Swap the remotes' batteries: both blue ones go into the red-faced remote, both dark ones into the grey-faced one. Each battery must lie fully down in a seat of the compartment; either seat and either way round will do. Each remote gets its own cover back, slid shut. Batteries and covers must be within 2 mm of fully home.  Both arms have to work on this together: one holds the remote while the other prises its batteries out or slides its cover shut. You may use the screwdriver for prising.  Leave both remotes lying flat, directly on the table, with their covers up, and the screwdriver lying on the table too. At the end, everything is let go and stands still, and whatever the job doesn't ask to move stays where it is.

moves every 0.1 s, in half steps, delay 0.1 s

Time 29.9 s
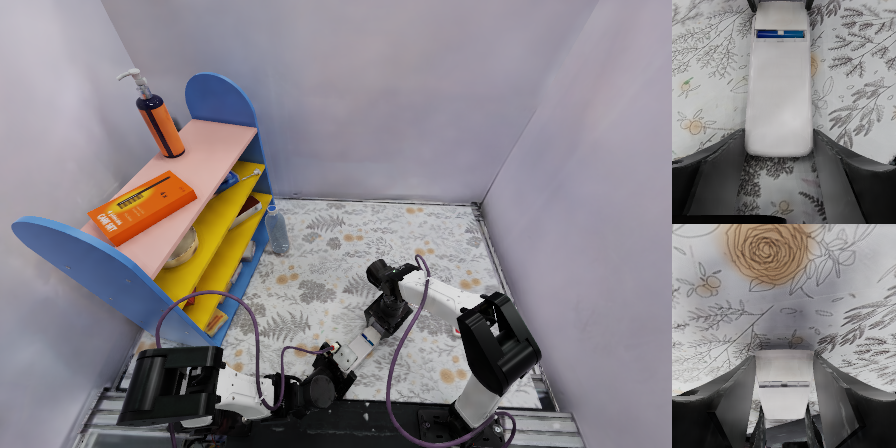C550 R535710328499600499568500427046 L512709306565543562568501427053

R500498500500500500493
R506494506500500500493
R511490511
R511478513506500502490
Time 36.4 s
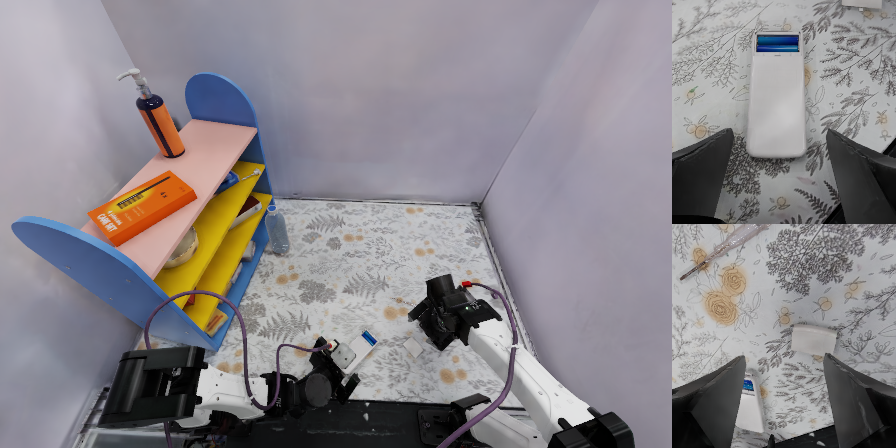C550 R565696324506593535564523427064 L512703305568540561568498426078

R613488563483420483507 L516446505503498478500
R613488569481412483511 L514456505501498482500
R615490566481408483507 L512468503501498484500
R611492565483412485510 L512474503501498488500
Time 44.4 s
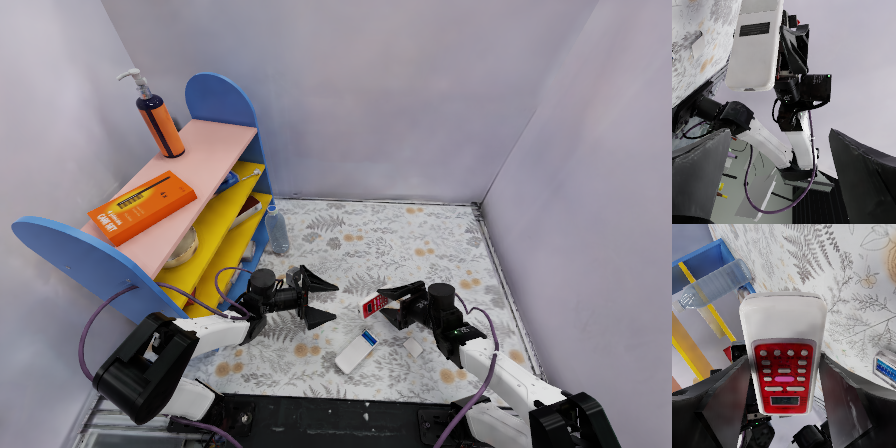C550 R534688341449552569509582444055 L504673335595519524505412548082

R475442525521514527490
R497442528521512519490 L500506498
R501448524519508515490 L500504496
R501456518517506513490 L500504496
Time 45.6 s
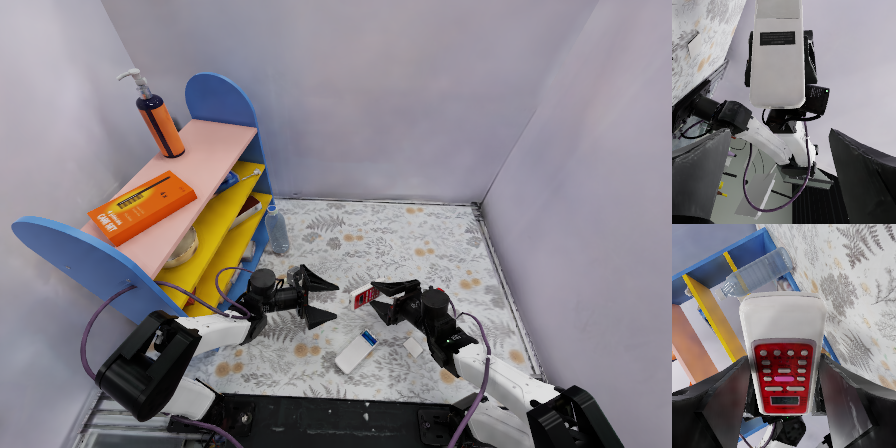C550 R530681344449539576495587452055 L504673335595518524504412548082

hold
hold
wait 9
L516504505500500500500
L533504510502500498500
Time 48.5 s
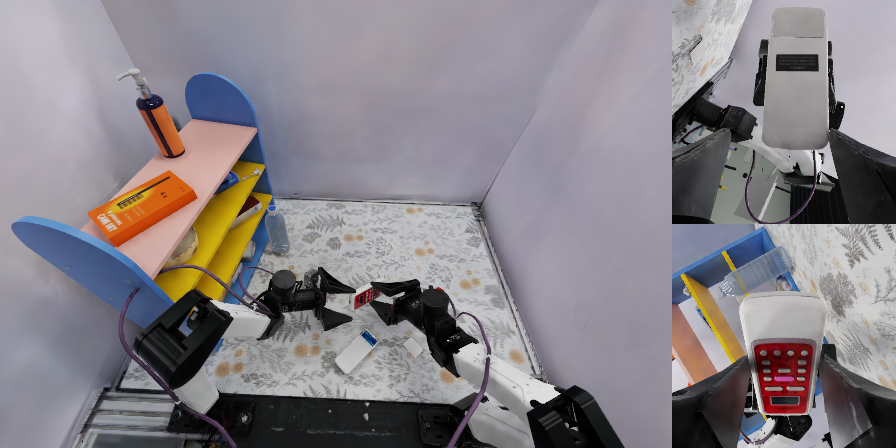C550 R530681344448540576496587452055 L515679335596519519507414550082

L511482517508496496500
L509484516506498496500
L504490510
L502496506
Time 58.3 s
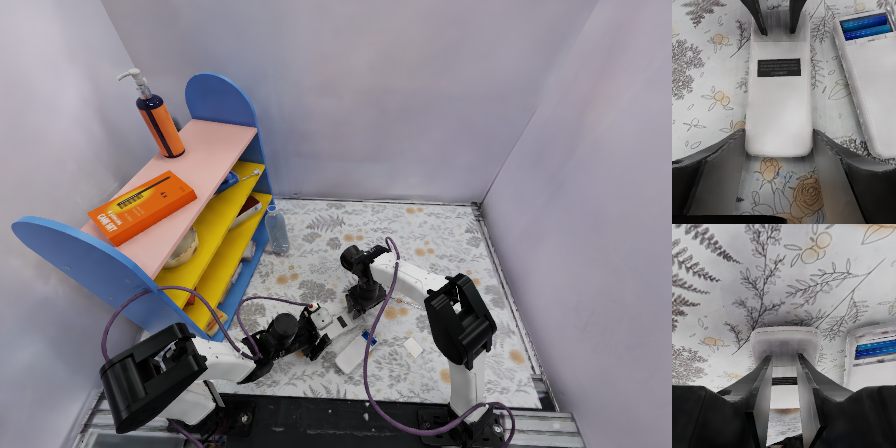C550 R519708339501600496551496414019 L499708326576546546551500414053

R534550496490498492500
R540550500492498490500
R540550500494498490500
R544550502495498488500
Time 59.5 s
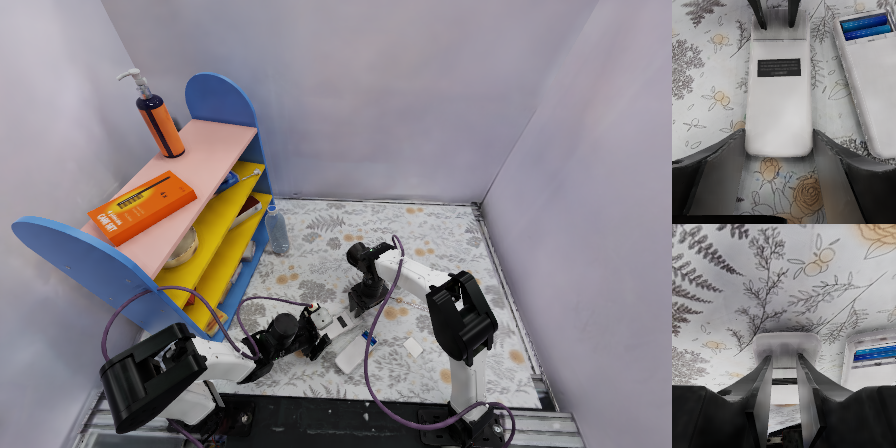C550 R520708340496600493553496415019 L499708326576546546551500414053

R550548504499500480500
R550548504499500480500
R550548504499500480500
R550548504499500480500
R550548504499500480500
R554548507499500480500
R561548509499500480500
R565548511499500480500
R567548513499502480500
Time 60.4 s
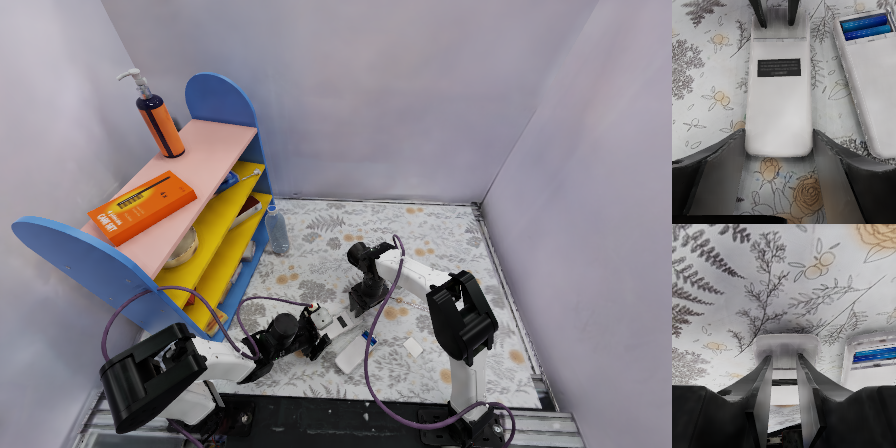C550 R521709341496600493553496415019 L499708326576546546551500414053

R561548509497500480500
R554548505497500482500
R548548502497498482500
R546548500497498482500
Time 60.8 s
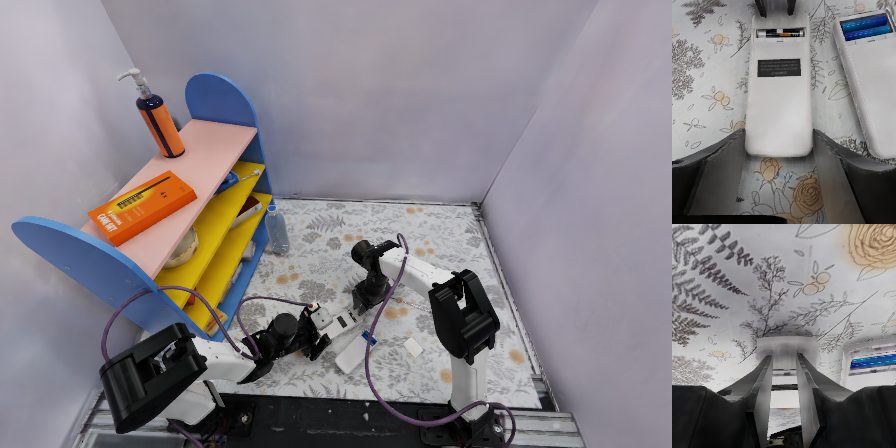C550 R523709342496600493552496415019 L499708326576546546551500414053

R546546500497498482500
R546546500497498482500
R546546500497500482500
R546546500497500482500
R536538498499500482500
R528532497501502484500
R520524495503504486500
R512516493505504488500
R508508496508504490500
R500500494510504492500
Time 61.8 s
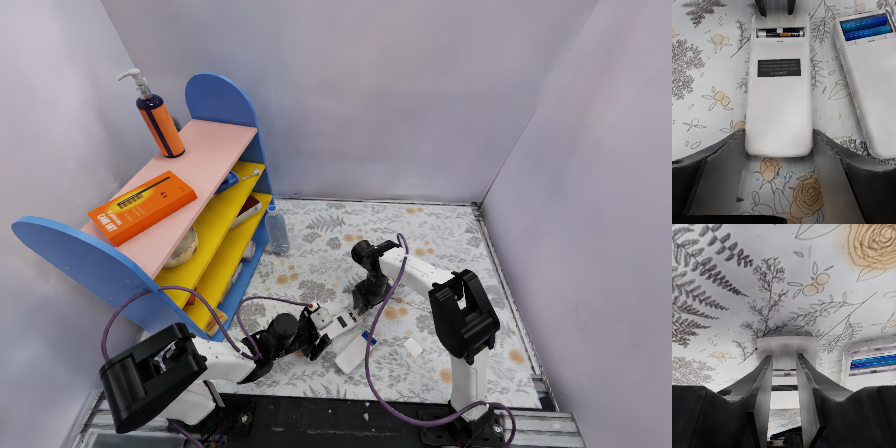C550 R523709342497600494551496414019 L499708326576546546551500414053

R500502494508504494500
R502502494506502496500
R502504494
R504504494
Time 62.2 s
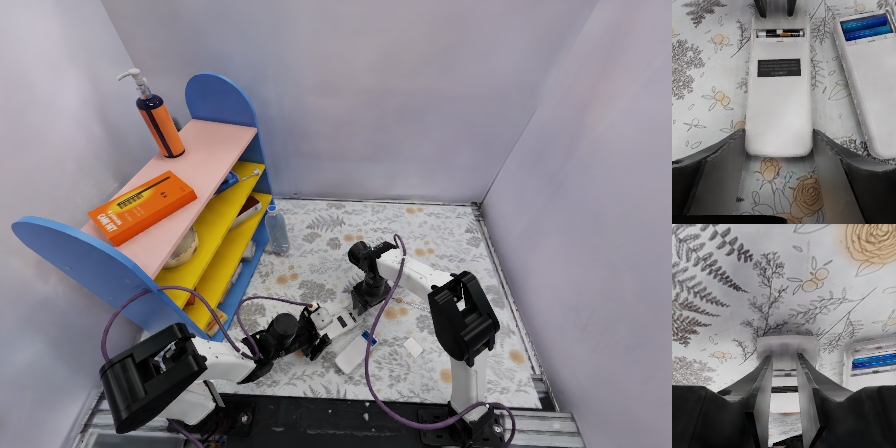C550 R523708342500600496551497414019 L499708327576546546551500414053

R502490498506502502500
R502476500510502504500
R500464502512500505500
R498450506516500507500
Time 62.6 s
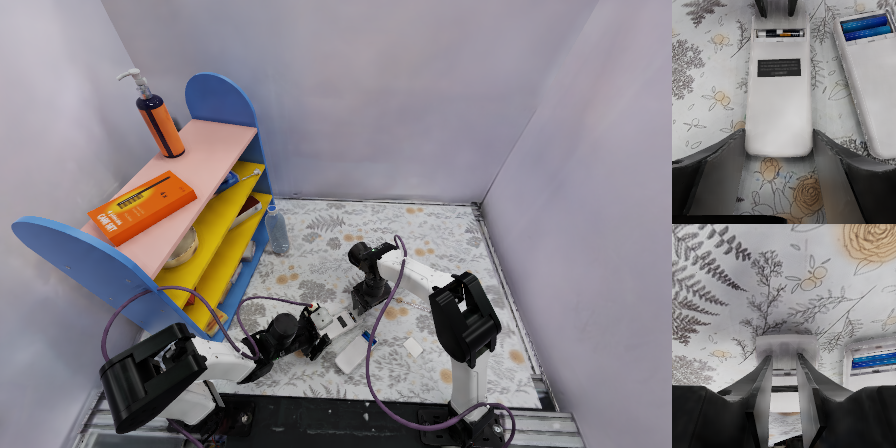C550 R523708342500600497550498413019 L499708327576546546551500414053

R498444510516500509500
R498444510516500509500
R500460506512500507500
R502476504508500504500
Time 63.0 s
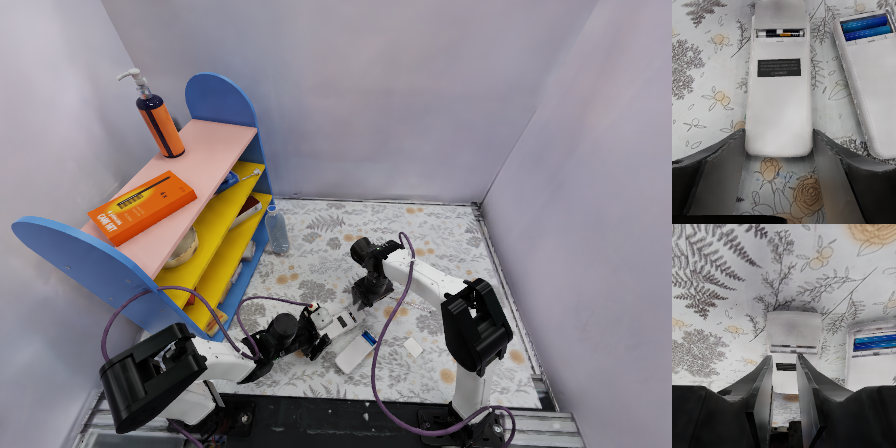C550 R522701343496600505550506414019 L499708327576546546551500414053

R506490504504500502515
R510502504504500502515
R514506505502500500528
R518510505502498500517
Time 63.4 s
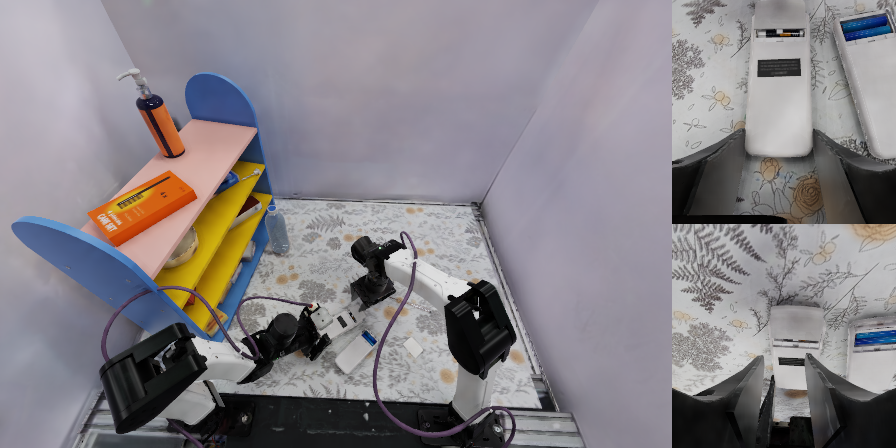C550 R522700343495600505550507414035 L499708327576546546551500414053

R518510507502498500528
R522514507500498500517
R522512507500498500512
R516508507
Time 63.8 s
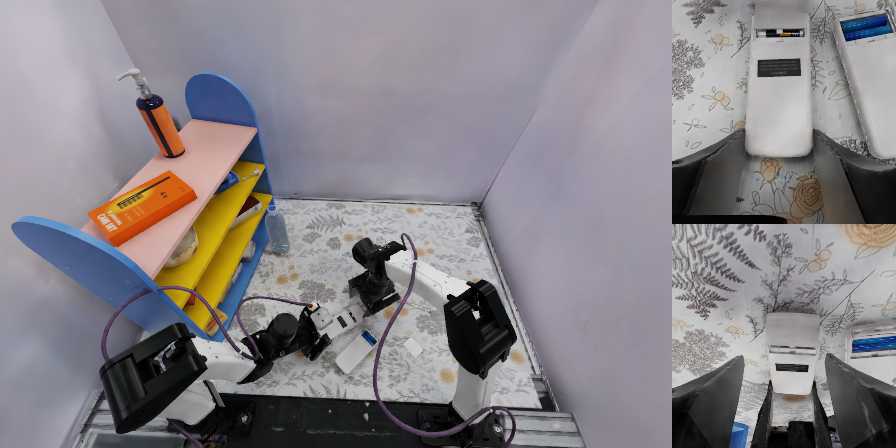C550 R523702343496600505549506413065 L499708327576546546551500414053

R512516501498496498500
R512524497496496496500
R512530497494496496500
R514536495492496494500
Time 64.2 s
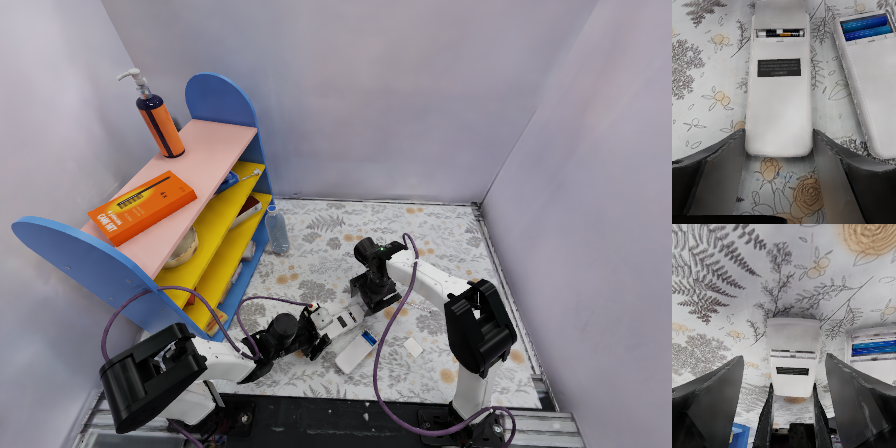C550 R524703344496600504549506413066 L499708327576546546552500414053

R514534495492496494500
R514532495492496494500
R514530495494496496500
R514530495494496496500
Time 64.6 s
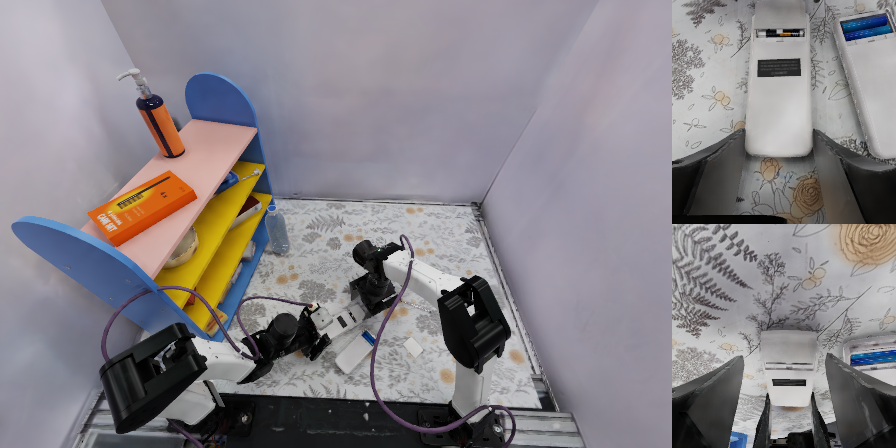C550 R524706343498600501549502413066 L499708327576546546552500414053

R512524497494496496500
R512520497496496496500
R512514497
R510510500
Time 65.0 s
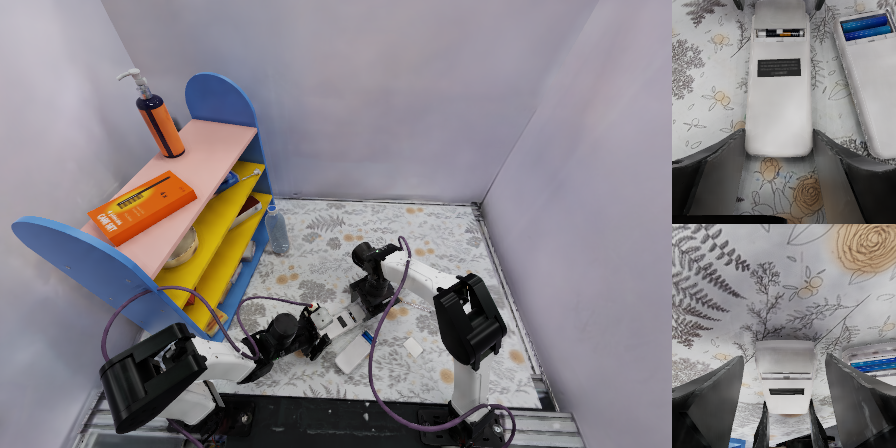C550 R524708342499600499549500413066 L499708327576546546552500414053

R510508500
R510508500
R510508500
R510508500
R508506500
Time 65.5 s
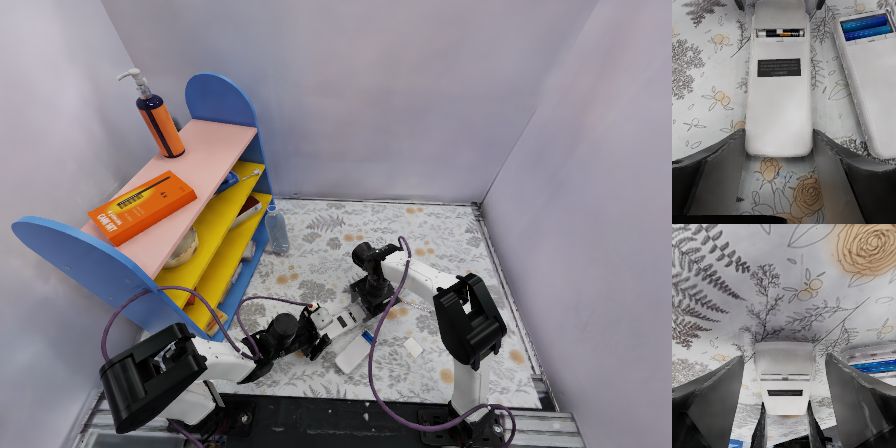C550 R525709342499600499550500414066 L499708327576546546552500414053

R504504500
hold
hold
hold
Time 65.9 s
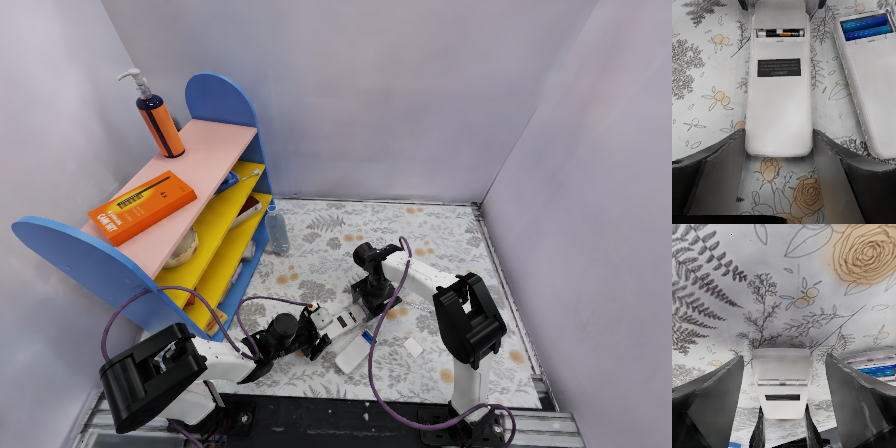C550 R526709342500600499551499414066 L499708327576546546552500414053

R500500500500500500493
R500500500500500500493
R500500500500500500486
R500500500500500500486
R500500500500500500486
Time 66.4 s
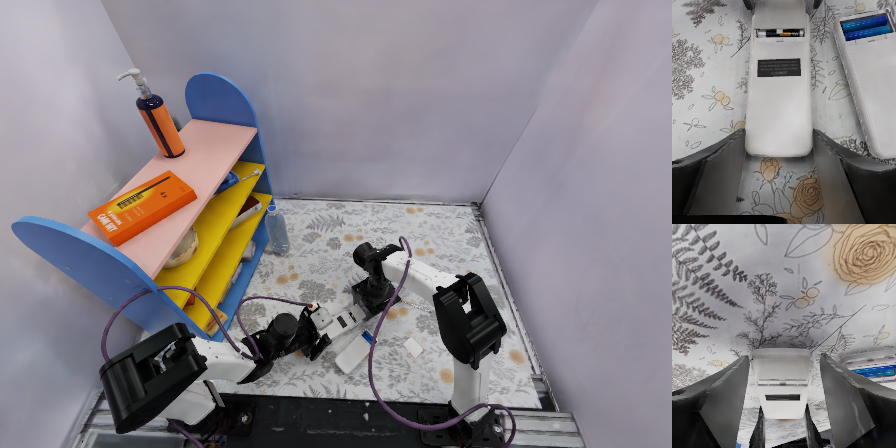C550 R526709343500600499551499414053 L499708327576546546552500414053

R500500500500500500486
R502500496498500500486
R502500496498500500486
R502500496498500500493
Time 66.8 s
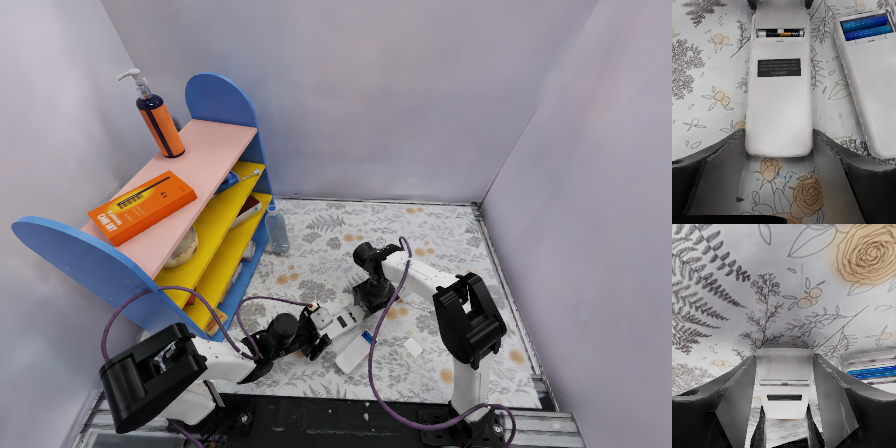C550 R525709343499600499551500414046 L499708327576546546552500414053

R502500496498500500493
R508496502498500500493
R514492507
R512480509504500502490
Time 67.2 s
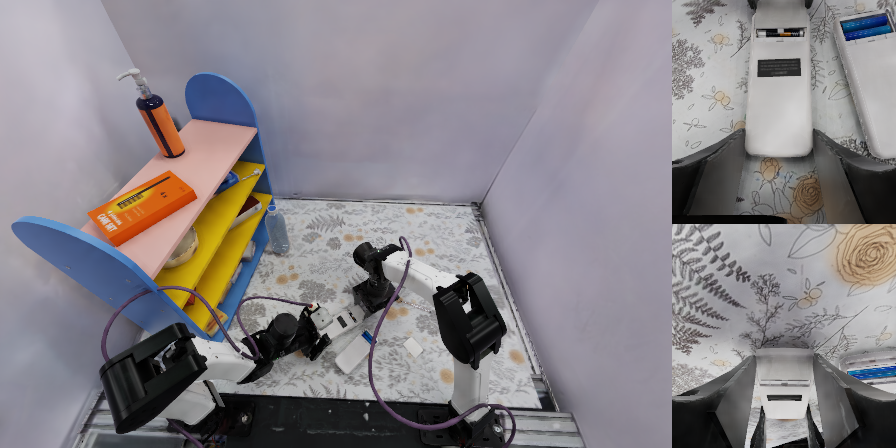C550 R526709343499600499551500414046 L499708327576546546551500414053

R506468510506500506490
R496456508510500508490
R494444508514498509490
R492434510516500509490
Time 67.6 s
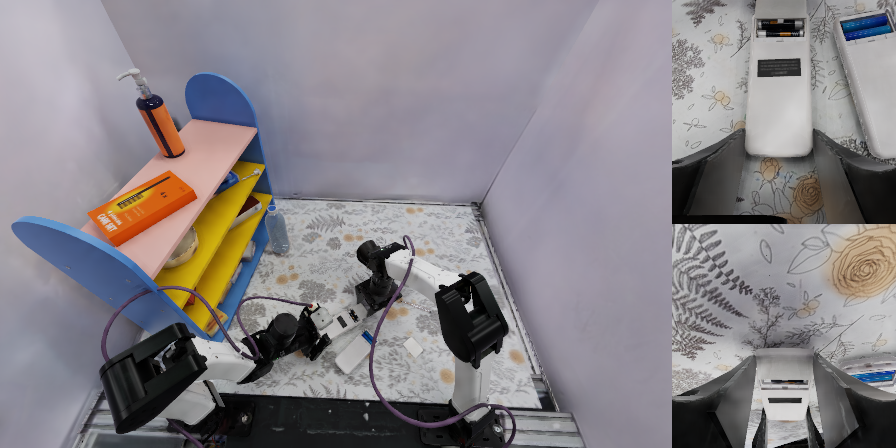C550 R527708344499600500550501414046 L499708327576546546552500414053

R492430510519500511490
R498436510518500507490
R504440510518500503490
R520456535516502495490
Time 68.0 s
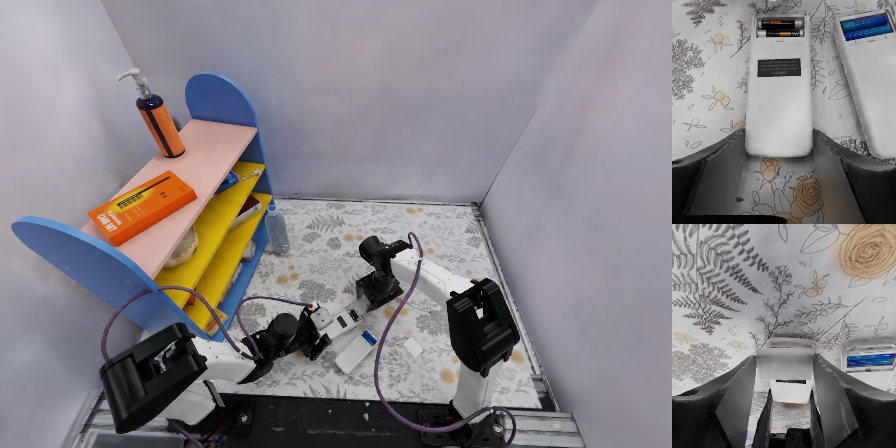C550 R527701346495600507550509414046 L499708327576546546552500414053

R533470558515504487490
R540480584517506483490
R541494598515506481490
R536508588511506481490
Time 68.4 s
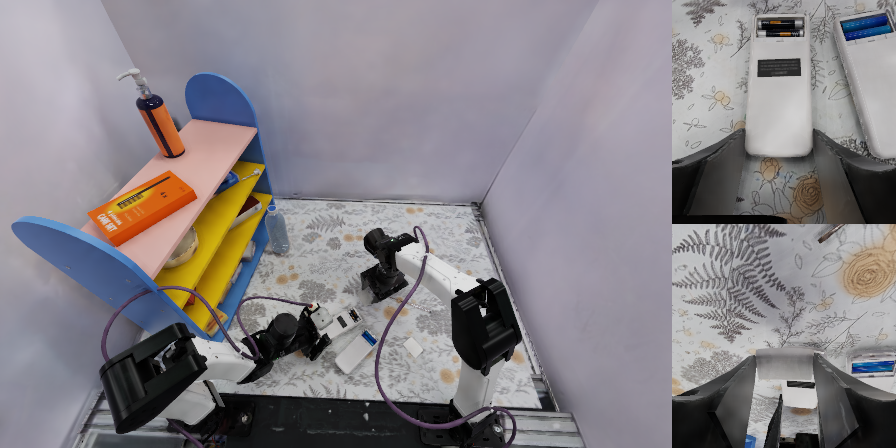C550 R532700354502599512548510413046 L499708327576546546552500414053

R529508569509504484490
R520512545503502488490
R509514530502500490490
R505516520498500492490
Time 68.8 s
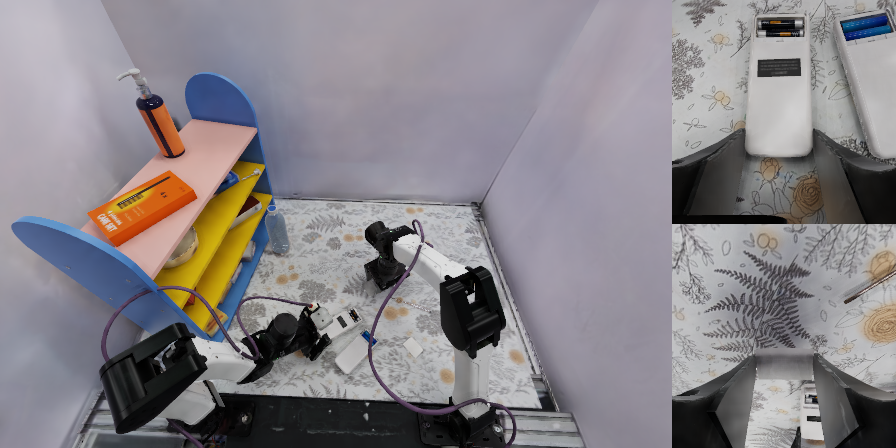C550 R536704361509599512547507412046 L499708327576546546552500414053

R503518512498500494490
R500512510498500496490
R499500512
R499498512
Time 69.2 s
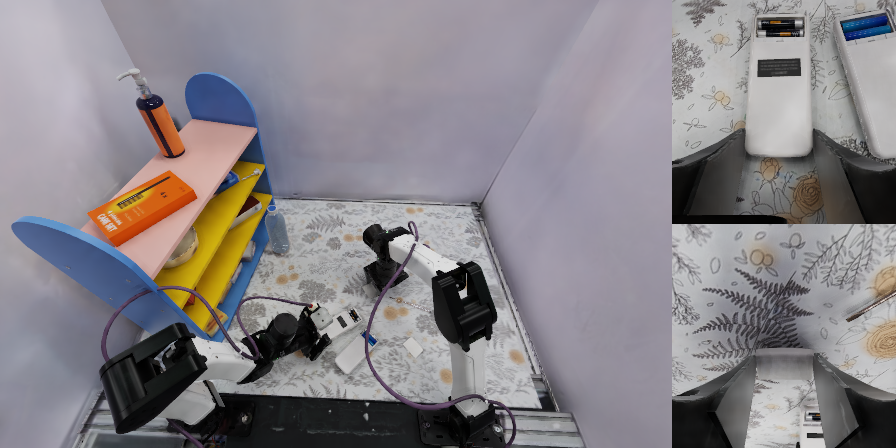C550 R537709361512599508547502412046 L499708327576546546552500414053

R499498512502500498490
R499502512
R500506510500500498490
R499506512
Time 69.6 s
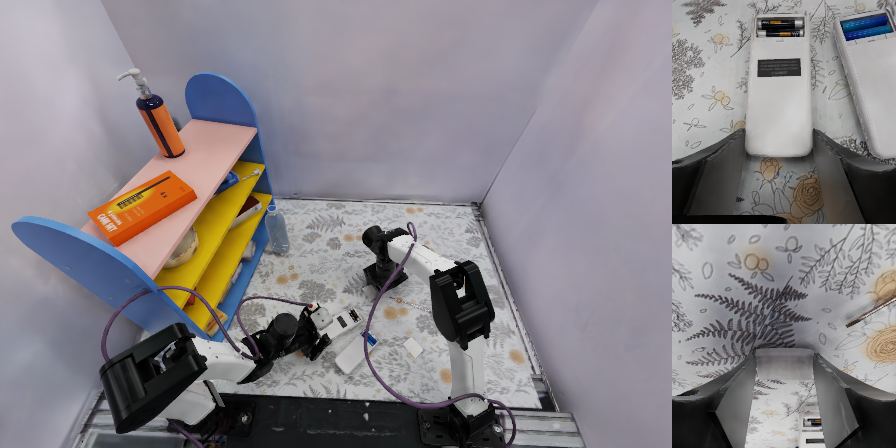C550 R537711361512599506547500412046 L499708327576546546552500414053

R499502512
R499502512
R499502512
R500502510
R500502510
R500502510
R500502510
R500502508
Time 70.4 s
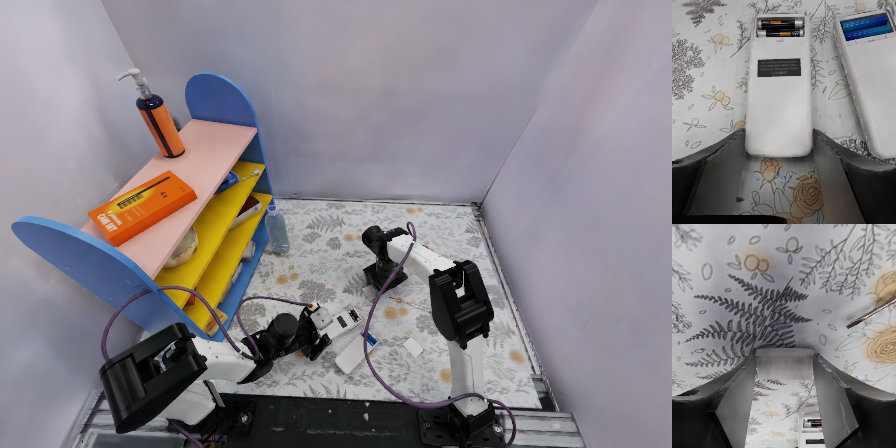C550 R537711361513599506547499412046 L499708327576546546552500414053

R500502506
R500502504
R500502504
R500502504500500498517
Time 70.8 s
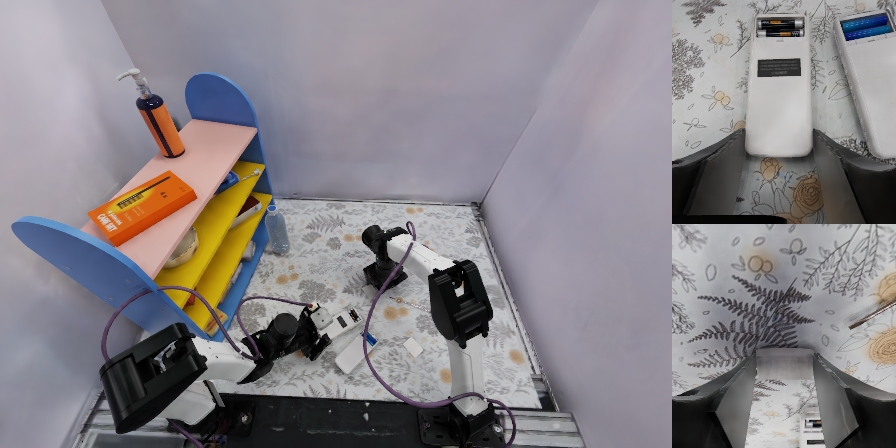C550 R537711361513599506547499412046 L499708327576546546552500414053

R500502504500500498517
R500502504500500498515
R498496502
hold
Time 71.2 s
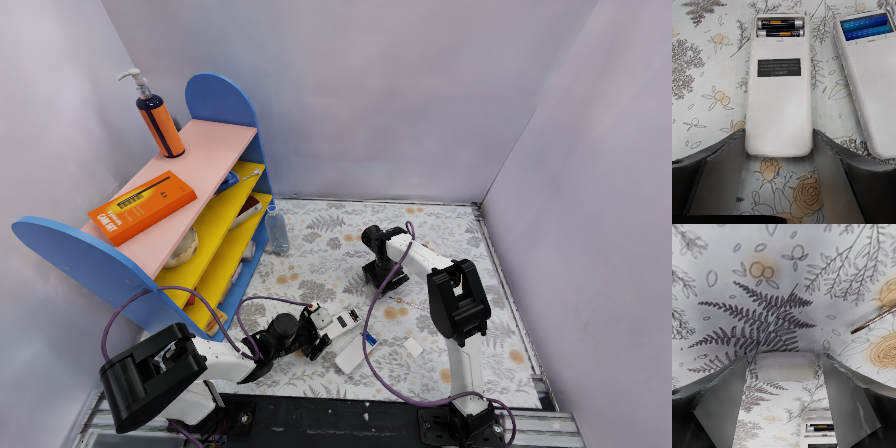C550 R537712362514599506547498412061 L499708327576546546552500414053

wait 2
R496480502506500502500
R496462506510500506500
R494444508514500507500
R492428510520500509500
R493410512525500511500
R493402512527500511500
R493404516529496513500
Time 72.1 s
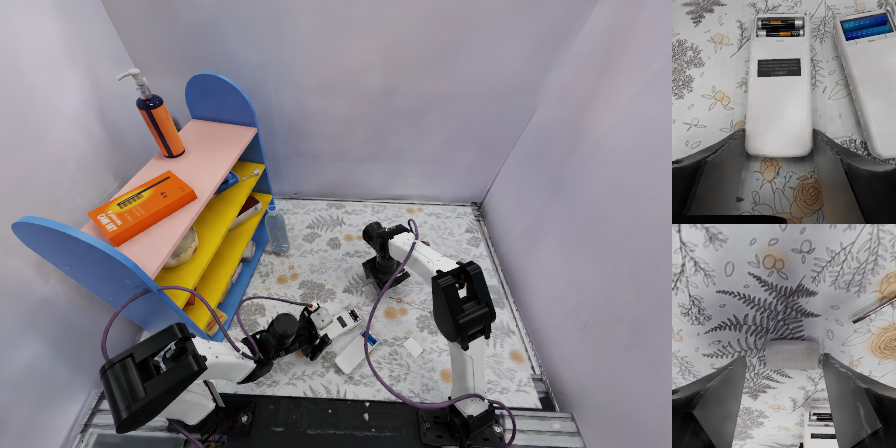C550 R537706363512599512547505412061 L499708327576546546552500414053

R493410520529494511500
R501428514536476508500
R510440508542458504500
R522452497548446500500
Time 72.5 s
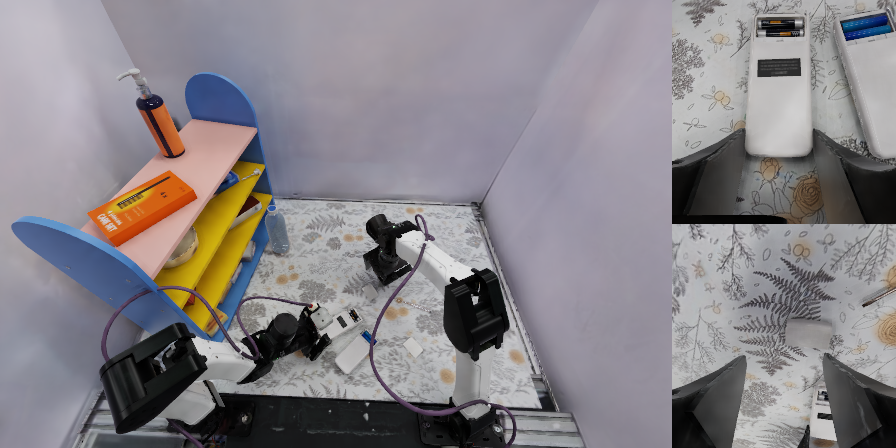C550 R537698364508597525553517417061 L499708327576546546552500414053

R524452503552438499500
R522456507556434499496
R521458511558432499500
R514456509560428499495
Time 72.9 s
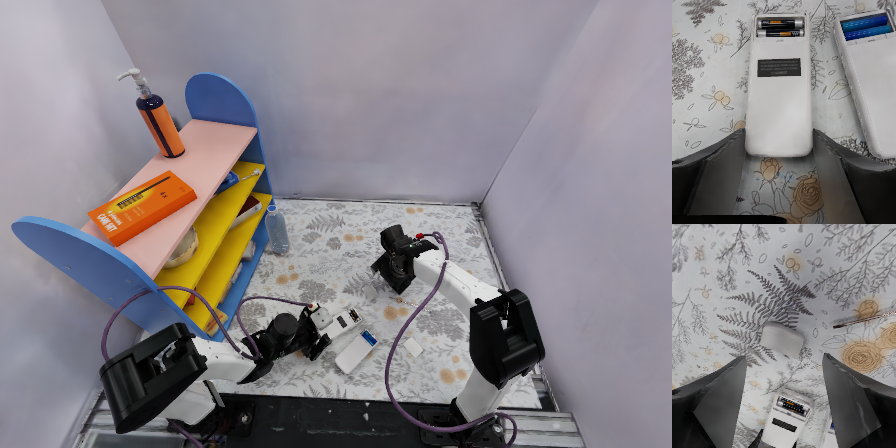C550 R544697360502591542573528438058 L499708327576546546552500414053

R510454510562424501500
R506450508564420501500
R506450508564416501500
R506450504566414501495
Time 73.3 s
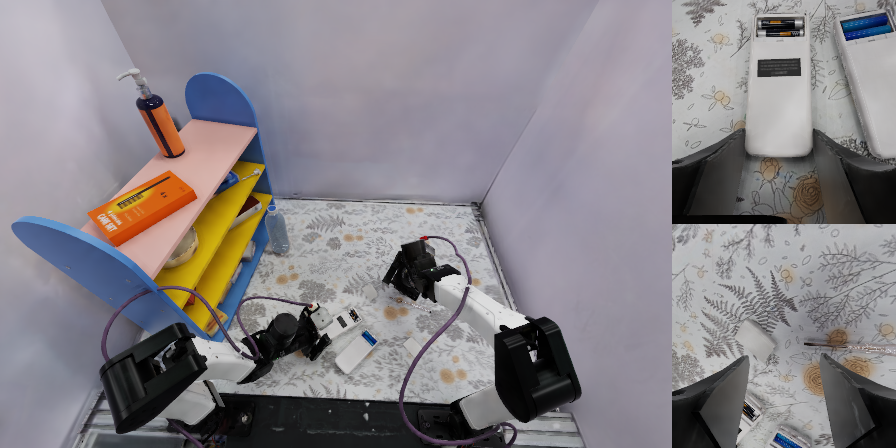C550 R550697357488581558588535469057 L499708327576546546552500414053

R504450502568414501495
R504452496568412501495
R500450494570410499500
R500448492572408498500
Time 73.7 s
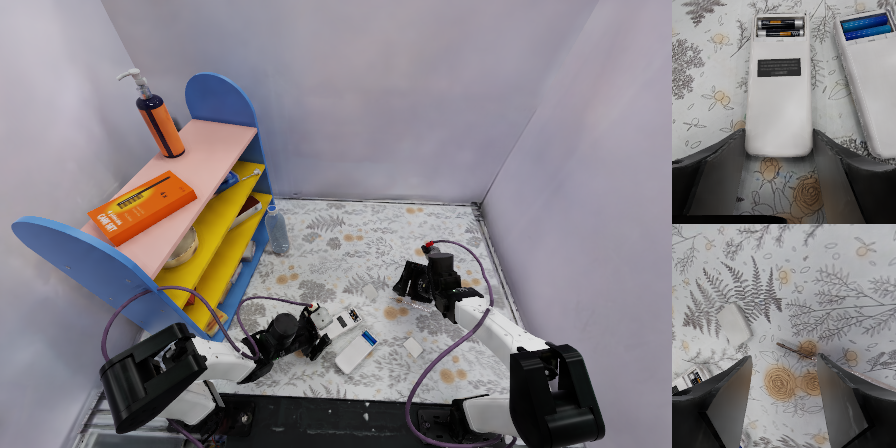C550 R557697355469568566593537506051 L499708327576546546552500414053

R499448486572408498500
R499450482572408498495
R501452476574408498495
R497456478566418499495
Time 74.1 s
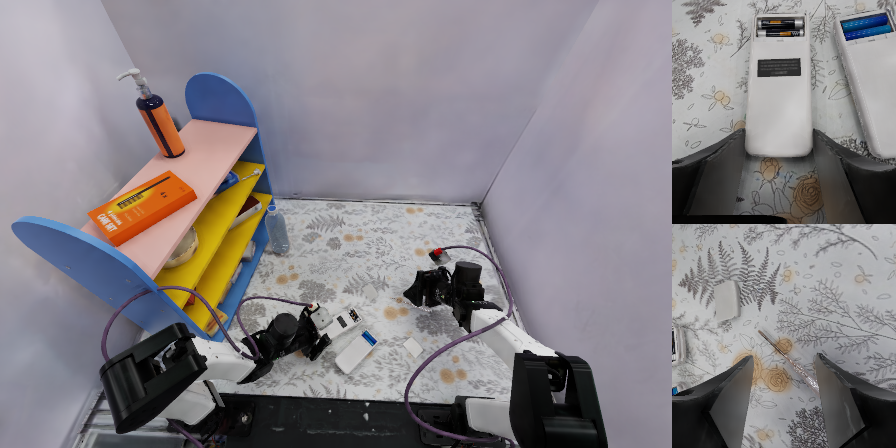C550 R563695353448554566585530543047 L499708327576546546552500414053

R495466478556430499500
R487472477546438500500
R487474477542444502500
R489472475538446502500
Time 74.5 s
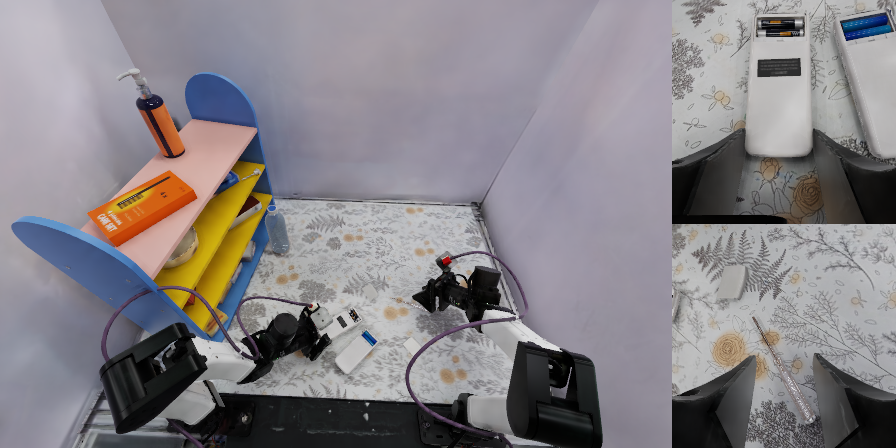C550 R566695351434544561573518566045 L499708327576546546552500414053

R491470476538448504500
R491464478538450504500
R489466477536450506500
R489466475536452506500
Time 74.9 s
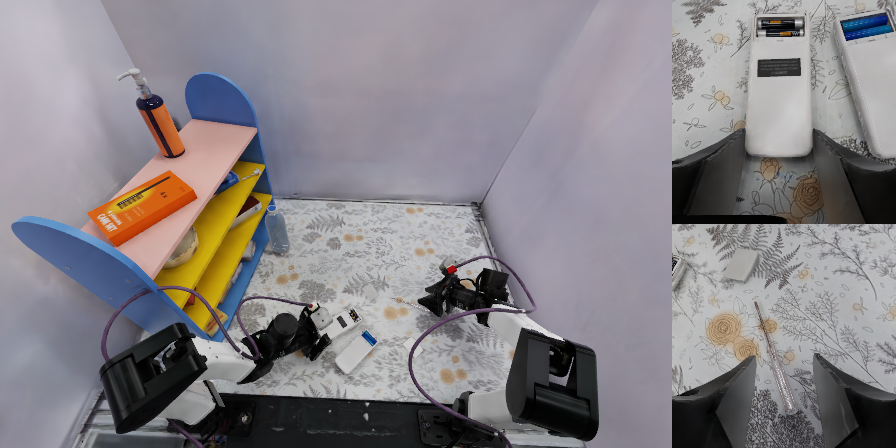C550 R569696349426540554562509578045 L499708327576546546552500414053

R489466473534452508500
R487466471535454510495
R485466471535456512495
R485470475529464515500
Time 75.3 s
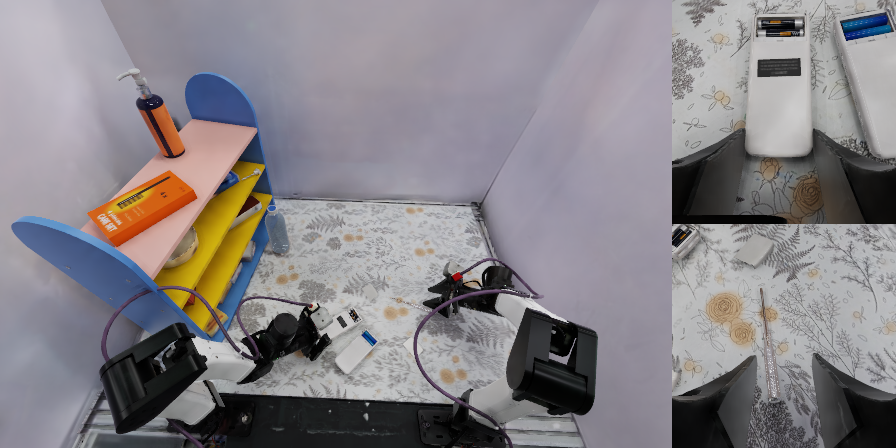C550 R572696348417538541544497590041 L499708327576546546552500414053

R489472481521472519500
R487480485511482523500
R487488489503492526500
R481496489497498526500
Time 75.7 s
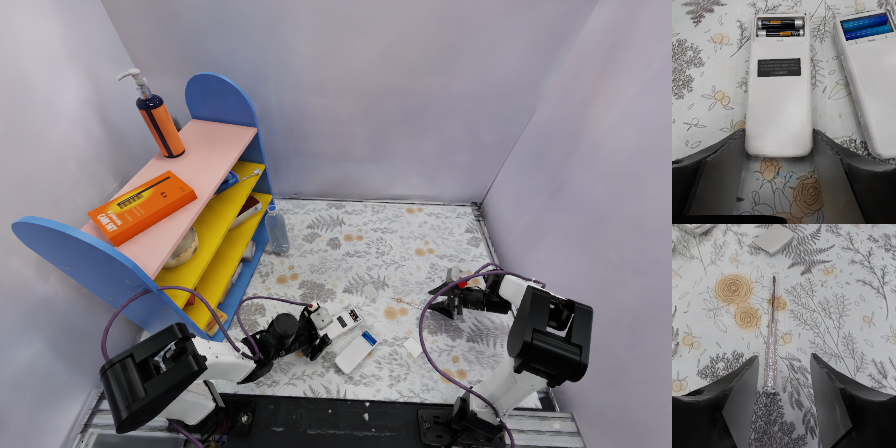C550 R573700346412536532532495595041 L499708327576546546552500414053

R482496493495502526500
R482484501499504524500
R486474507503504522500
R487462511507506520500
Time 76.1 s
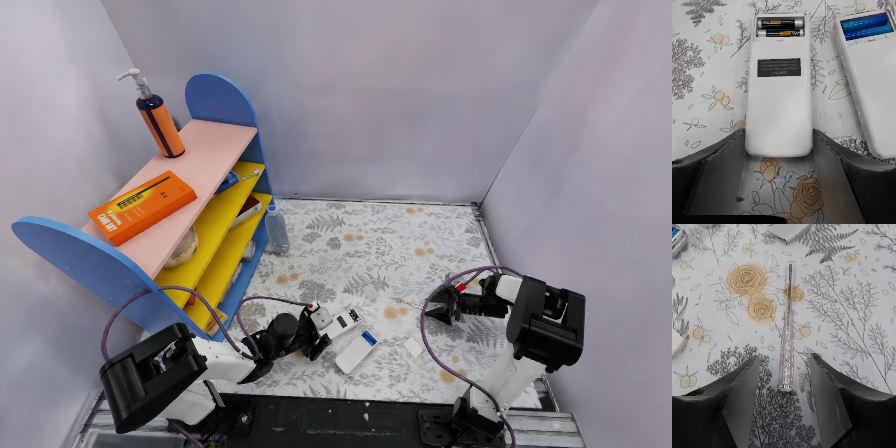C550 R572704344411535528531502595041 L499708327576546546552500414053

R489458511509506518500
R489460511507506518500
R488460509507506518500
R488462509507506516500
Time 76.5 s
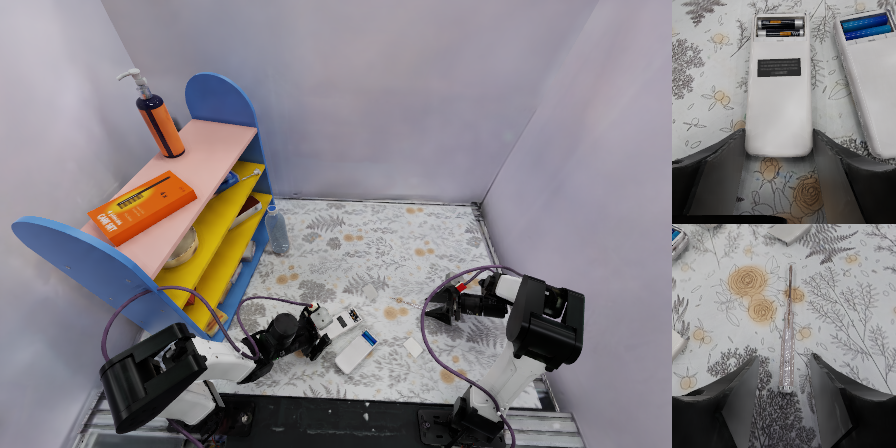C550 R572704344410533528531503595041 L499708327576546546552500414053

R490468510507504514500
R494474510508504510500
R496480508506502506500
R498486504
